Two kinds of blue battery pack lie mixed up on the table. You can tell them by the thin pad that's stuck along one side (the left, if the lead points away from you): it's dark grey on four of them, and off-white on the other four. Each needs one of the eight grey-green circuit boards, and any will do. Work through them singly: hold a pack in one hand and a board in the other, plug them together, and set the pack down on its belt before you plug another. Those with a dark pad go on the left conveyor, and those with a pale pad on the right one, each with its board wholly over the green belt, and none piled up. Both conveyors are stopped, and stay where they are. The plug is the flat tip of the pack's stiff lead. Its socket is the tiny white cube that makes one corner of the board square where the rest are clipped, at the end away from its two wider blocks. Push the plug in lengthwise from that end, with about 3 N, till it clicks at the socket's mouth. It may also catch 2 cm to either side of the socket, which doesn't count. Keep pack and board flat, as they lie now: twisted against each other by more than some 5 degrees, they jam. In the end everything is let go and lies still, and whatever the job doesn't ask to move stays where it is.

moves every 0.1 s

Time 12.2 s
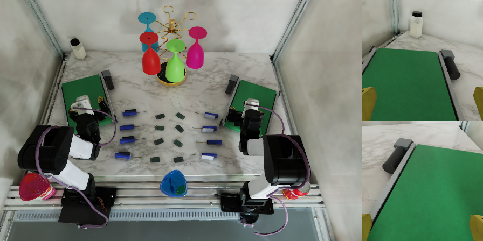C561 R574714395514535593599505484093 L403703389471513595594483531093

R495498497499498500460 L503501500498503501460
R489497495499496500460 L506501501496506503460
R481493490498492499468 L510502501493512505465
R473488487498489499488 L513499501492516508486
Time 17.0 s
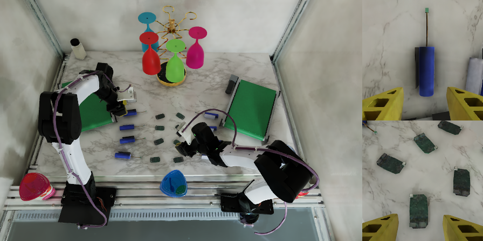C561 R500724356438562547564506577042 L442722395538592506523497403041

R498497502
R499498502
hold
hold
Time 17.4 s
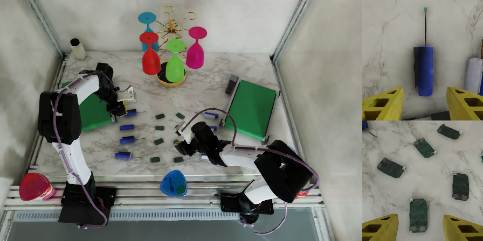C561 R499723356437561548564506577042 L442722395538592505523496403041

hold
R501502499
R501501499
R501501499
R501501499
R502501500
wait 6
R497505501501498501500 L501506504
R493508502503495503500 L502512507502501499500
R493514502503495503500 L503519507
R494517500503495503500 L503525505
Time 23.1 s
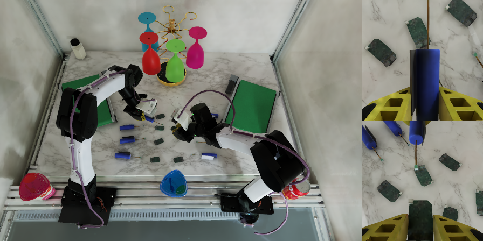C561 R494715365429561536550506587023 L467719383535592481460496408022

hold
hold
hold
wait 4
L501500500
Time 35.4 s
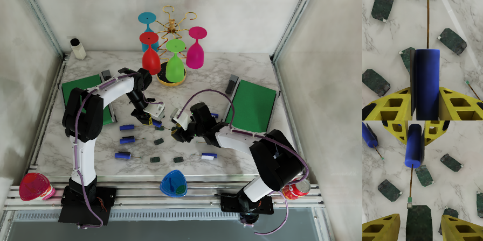C561 R493716365429561535547505588039 L476720377536589473458490410022

R503504495 L490500505502499504490
R506498494497501499500 L488501507503499505490
R510491493497501499500 L487502507503499506490
R515478490497501499500 L480501510503499505490
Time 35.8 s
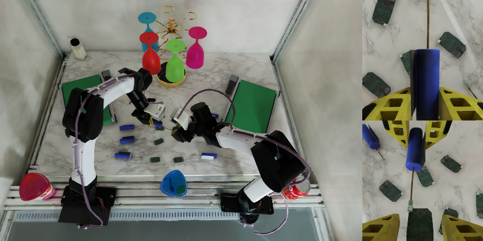C561 R494714364428561535547506588039 L476720377537589473458490410022

R520469487497501499500 L474500512502499504490
R524479492496498496500 L470498514501494503490
R524493497495494493500 L466495516501488504490
R530509501494489488500 L465493513501482504490
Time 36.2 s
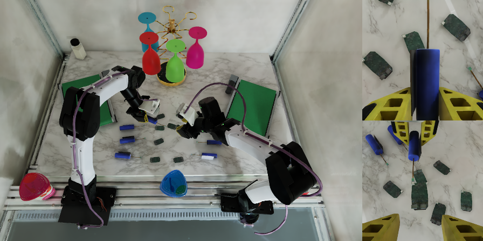C561 R500705365428560535547504588039 L469720381538589475463490408022

R535517500493484485500 L465491509500478504490
R539522500491480483500 L466488508501474504490
R541525498490477482500 L468485513504472504490
R542525494490475482500 L470485514504470504490
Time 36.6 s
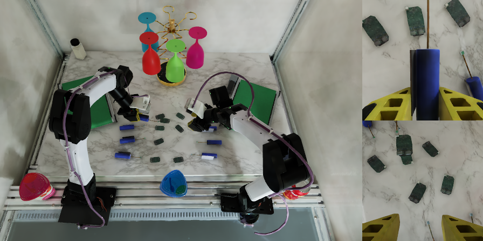C561 R511708371433570525535499594039 L460718381541589482484487402022

R543525491489473482500 L470487515504470504490
R542528488489475484500 L469488515504469504490
R540531486488478486500 L468489516504469505490
R533532482488483489500 L467488516504469505490
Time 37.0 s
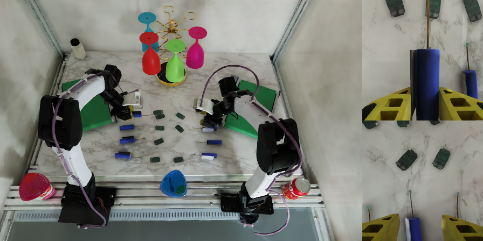C561 R523714375440579512516497599039 L451715383543590492511486402022

R527531482489487492500 L467488517504468505490
R520525483491491494500 L466488516504468504490
R516520485491494495500 L466489516505468504490
R511515485491496496500 L466490517505468505490
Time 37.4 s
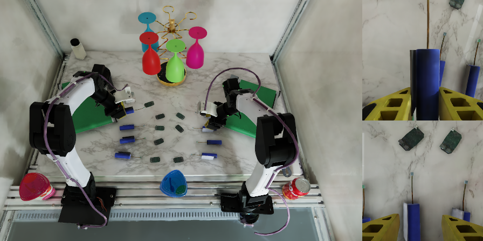C561 R527719375442581507508497600039 L442713384542591503538486409022

R509513484490498496500 L465491518505468505490
R508511484490499497500 L463493520505468505490
R508510484490499497500 L461495521505468505490
R508510484490500497500 L460496521505468505490
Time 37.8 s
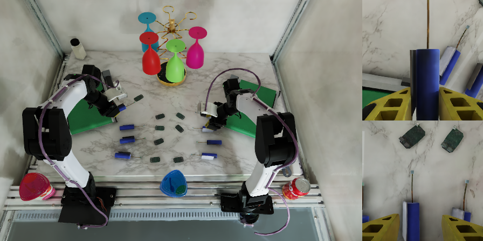C561 R528720375442581507506496600039 L434712386538592512559486420022

R507510484490500497500 L460496521506468505490
R506508485490500497500 L460496521506467505490
R505506487492500497500 L460495521507467506490
R504503490495500498500 L459494522507467506490
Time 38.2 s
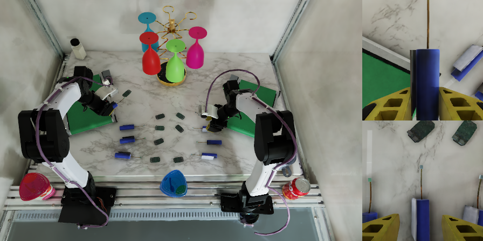C561 R529722372444583501506503600039 L424714388531593520580486442022

R503501494497500499500 L458494522507467506490
R501500497 L456494522508467506490
L455493522508466506490
L455493522508466507490
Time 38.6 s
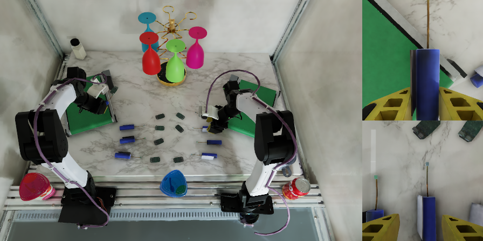C561 R530722370444583499506506600039 L414715389522594527593488466022

L455491522508466507490
L455492522507466507490
L453493521507466507490
L452494522507466507490
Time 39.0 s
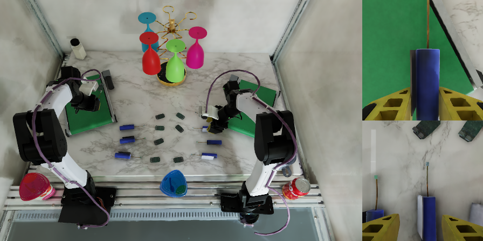C561 R530722370444583499506506600039 L406715391513594531599490489022

L452494523507466508490
L452499524507466508490
L454501524507467508490
L460498524507473508490
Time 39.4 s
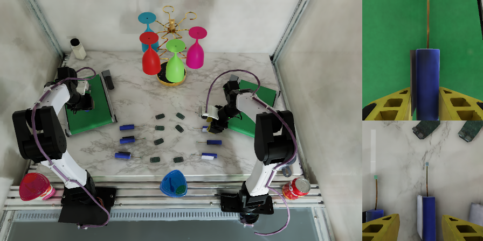C561 R530722371444583499506506600039 L397718391502595531598492518022

L467499522508478508490
L472499522508483508490
L475501521509485508490
L477503519508487507490
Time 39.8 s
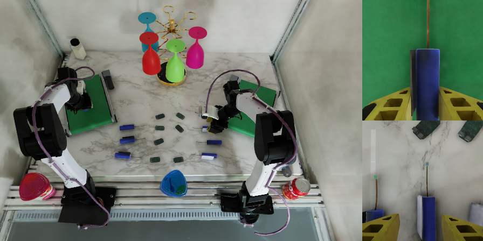C561 R530722371444583499506506600039 L394720393497595533596493529022

L479504516507488507490
L480507512506489507490
L481509510505489507490
L482509510505490507490
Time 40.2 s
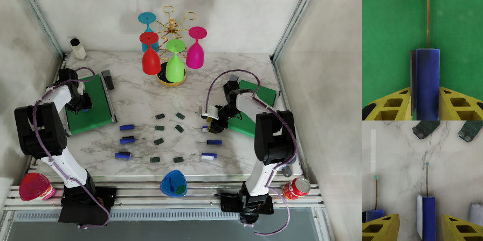C561 R530722371444583499506506600039 L393722393496594533594493533022

L482505512505491507490
L482502512505492507490
L482500511505493507490
L483499511505493507490
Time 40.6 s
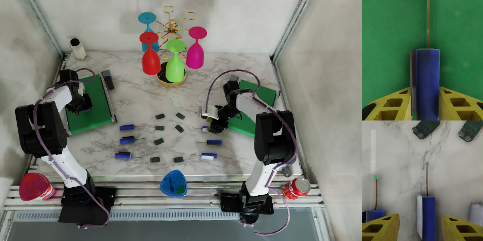C561 R530722371444583499506506600039 L393724393495594533594493535022

L483499511505493507490
L486499509504494506490
L489499507503496504490
L493499504502498503490
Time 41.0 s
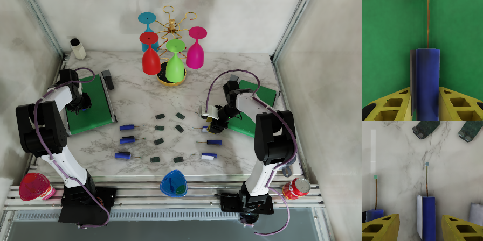C561 R530722371444583499506506600039 L390723396489593536592496539022

L496499502
L498500500
hold
hold
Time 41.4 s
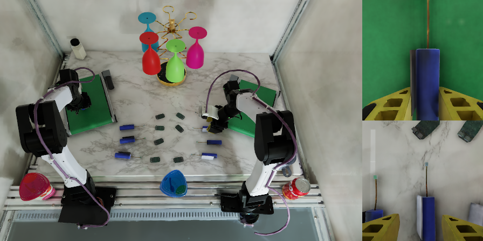C561 R530722371444583499506505600039 L389723396487592537592497540022

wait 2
R502503502500499500500 L500500499500500499514
R503505504501498500500 L500500499500500499513
R504508506 L501499500500500499512
R505509507 L501499500
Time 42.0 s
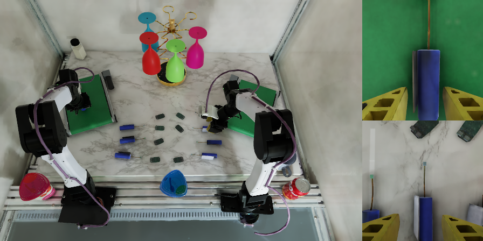C561 R530723372445583499505505600039 L389723396487592537592497540033

R505512506 L502488500
R504514506502499500500 L502477500
R503515503 L502463500
R503516500 L502448501
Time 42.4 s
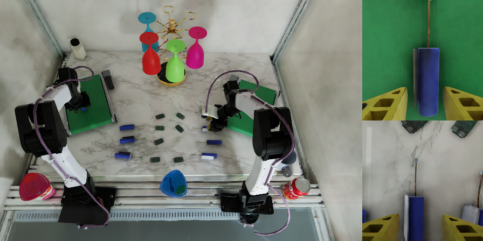C561 R530726375444583501504502600039 L389720396487593535592498540034

R503517496 L501442501
R504520492 L509454496502504499508
R504523490496500499500 L516470492502508498508
R504523489496500499500 L527484487502515497500
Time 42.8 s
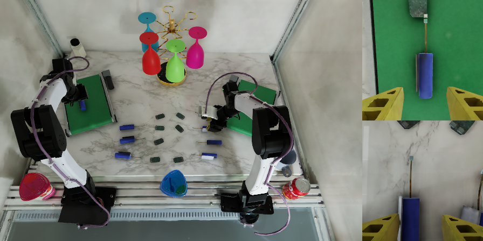C561 R530729375444583501504501600039 L389710397487591538592496539041

R504522489496500499500 L534489487504521496500
R505521486494500499500 L542491486505526495500
R506521484493500499500 L547489491508529495500
R506523481492500498500 L549487495510531495500
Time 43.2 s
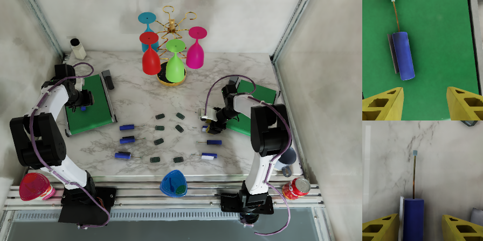C561 R530733374444583499504504600039 L398711392500591540597491521041

R507523480491500498500 L550486496512532495500
R506519482493500498460 L550486496512532494500
R506517484493500498460 L550486496512532494500
R506513487495500498480 L550486496512532494500
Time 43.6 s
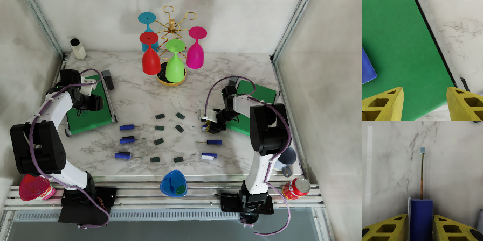C561 R530734374444583499504505600021 L410711390516588544599485494041

R505508489496500498480 L550486495513532494500
R505494491498500499480 L549488494513532494500
R504479493499500499490 L548489493513532493500
R504479493 L537488496511525495500
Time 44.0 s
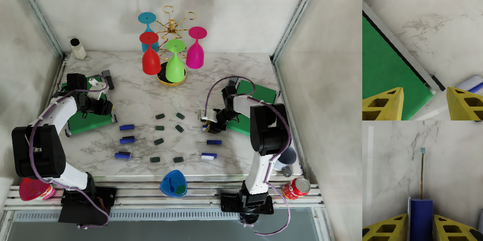C561 R530733373444583498504506600021 L422712389532584543593481468041

R504468494 L538489495511525494500
R504461495 L540490494512527494500
R504461494 L546493491512530493500
R504465493 L548495490512532493500
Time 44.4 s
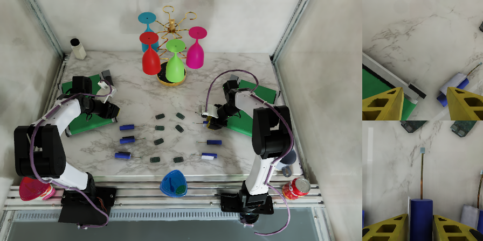C561 R530725375444583499504504600021 L432712388544580541583480448041

R504476490 L548495491512532492500
R504484489 L547498490512532492500
R504488490 L547502488510532492500
R504488492 L548503486509532492500
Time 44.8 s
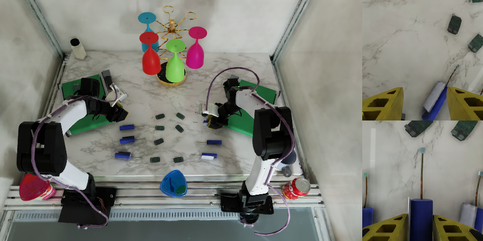C561 R530723374445583497504506600021 L444713386558574533565482426041

R504488493 L548502486510533492500
R503489495 L547501486510532491500
R502493497 L546500487510532491500
R502498499 L546498487510532490500
